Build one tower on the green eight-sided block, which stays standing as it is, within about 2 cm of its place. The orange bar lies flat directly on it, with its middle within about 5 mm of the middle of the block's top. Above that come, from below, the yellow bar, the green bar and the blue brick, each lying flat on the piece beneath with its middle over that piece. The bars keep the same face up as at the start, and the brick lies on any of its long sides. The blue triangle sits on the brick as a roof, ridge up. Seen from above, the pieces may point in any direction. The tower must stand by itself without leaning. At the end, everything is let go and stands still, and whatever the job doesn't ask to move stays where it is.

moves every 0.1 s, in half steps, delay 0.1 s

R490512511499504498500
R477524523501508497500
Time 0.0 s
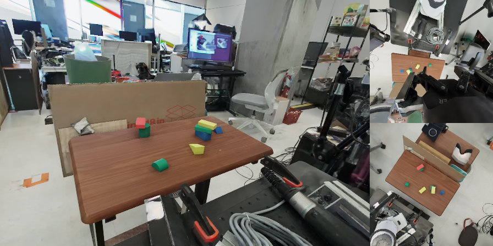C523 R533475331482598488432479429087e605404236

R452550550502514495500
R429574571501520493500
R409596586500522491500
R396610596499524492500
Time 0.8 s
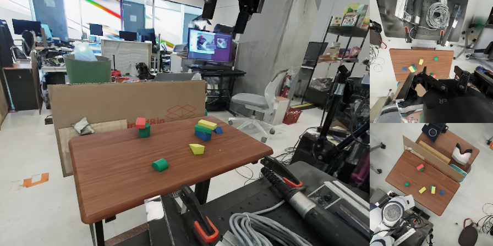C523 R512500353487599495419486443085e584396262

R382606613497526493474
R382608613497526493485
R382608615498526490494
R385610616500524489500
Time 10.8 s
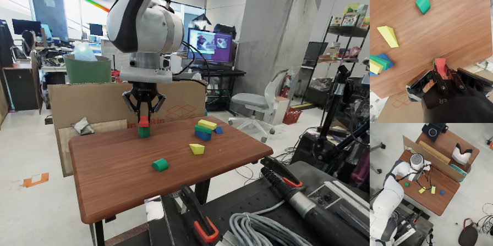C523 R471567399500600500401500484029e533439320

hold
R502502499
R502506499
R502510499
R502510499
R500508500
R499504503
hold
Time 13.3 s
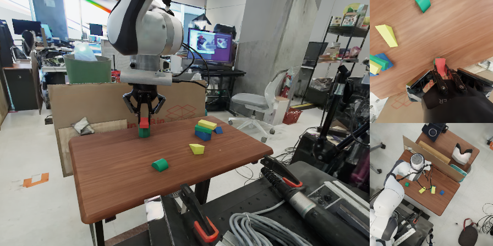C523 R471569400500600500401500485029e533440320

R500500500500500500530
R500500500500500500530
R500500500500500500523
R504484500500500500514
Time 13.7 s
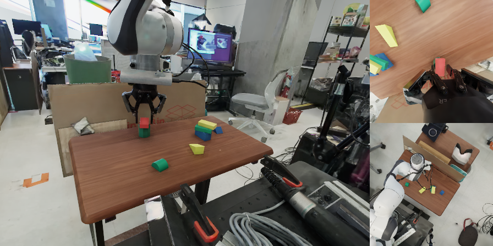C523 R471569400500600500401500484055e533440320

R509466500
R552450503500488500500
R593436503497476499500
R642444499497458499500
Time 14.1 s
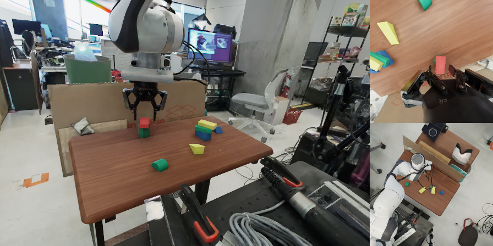C523 R473566403500600502402500480059e536438321

R673456491497444497500
R685470484497434499500
R685478478499428498500
R667482472500426500500
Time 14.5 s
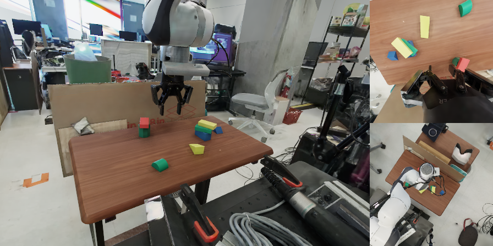C523 R499562407500600500412500452059e546430322

R649482471500424500500
R620486469502428499500
R599488472502432499500
R566494471502444499500
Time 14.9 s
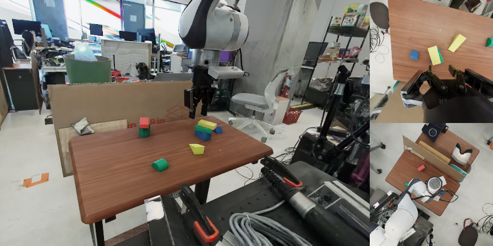C523 R520563408500600499434499425059e557425323

R541496473502456499500
R520494476502472499500
R507490477504484498500
R502486479504490498500
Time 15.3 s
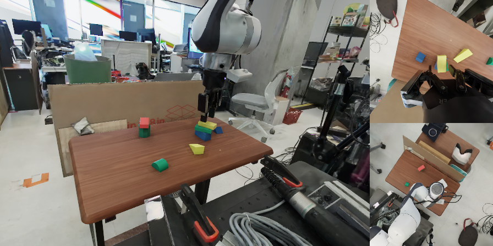C523 R525564407500600499447499415059e560424324

R503486481504494498500
R505484481504494498500
R505484482
R505484482
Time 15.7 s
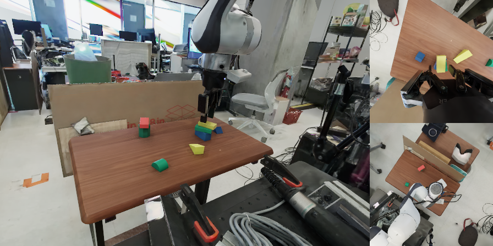C523 R525564406500600500449500414059e561423323

R505488487
R504492494
hold
hold
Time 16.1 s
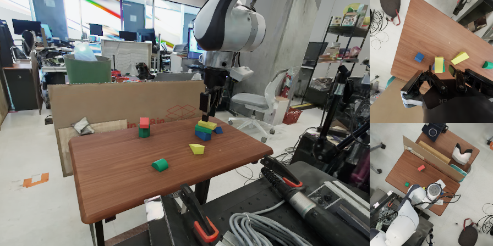C523 R526562404500600500451500413059e562421322

R497504503
R497504503
R497504503
R497504503
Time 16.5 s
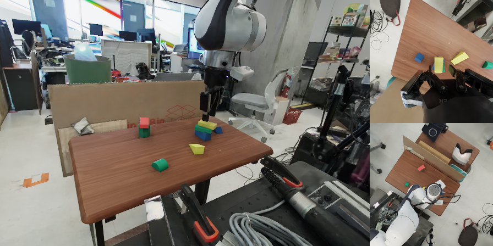C523 R526562404500600500450500413059e562421321

R497504503
R497504503
R498504505
R500504504
R500504504
R498504505
R498504505
R498502505
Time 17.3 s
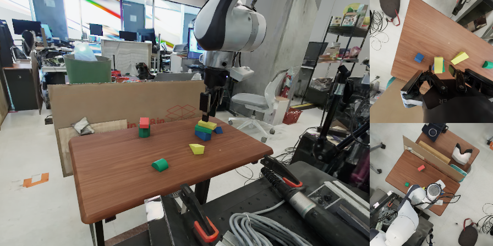C523 R526562404500600500450500414059e562421322

R498502505
hold
hold
hold
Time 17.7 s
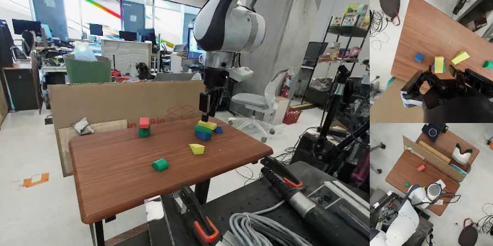C523 R525562405500600500450500414059e562421322

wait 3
R501508497
R502514499
R502520499
R503522501
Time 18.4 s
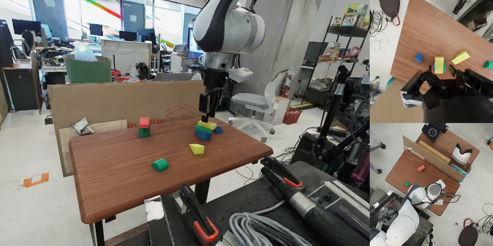C523 R526564404500600500450500414059e561422323

R502522504
R502520504
R502518504
R502512505
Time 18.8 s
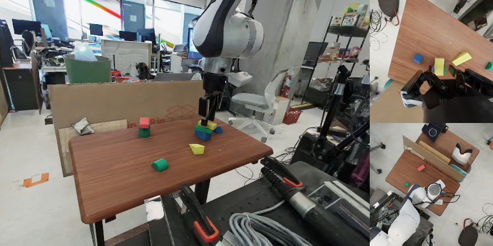C523 R525567404500600500450500413059e561424324

R502508505
R504502505
R504500505
R503500503
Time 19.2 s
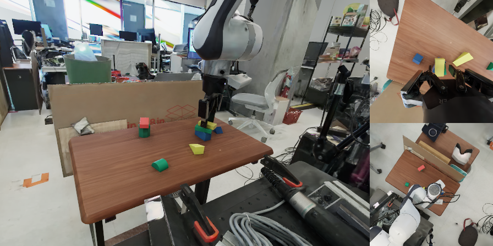C523 R525568404500600500450500413059e561424324

R503500503
R503500503
hold
hold
hold
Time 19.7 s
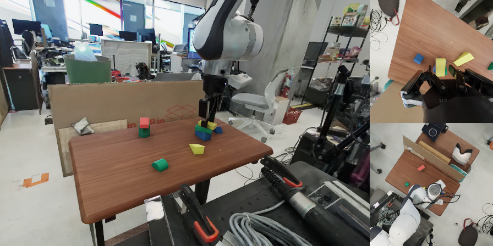C523 R526568405500600500450500414059e561424324

hold
hold
R499500498500500500460
R499500498500500500460
R501500497500500500460
